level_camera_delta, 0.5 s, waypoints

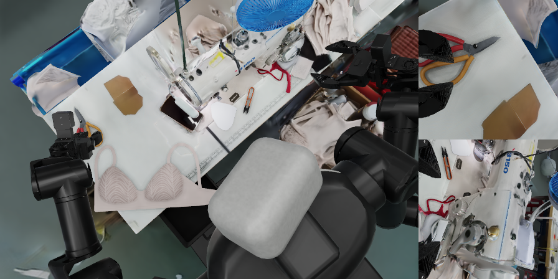R 325 883 397, -70 57 43, 51 -1 86, 92. L -403 1036 201, -3 86 51, 100 2 3, 30. Camera 1075, 0 99 17, 100 0 0

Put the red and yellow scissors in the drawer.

L521500502501454498499
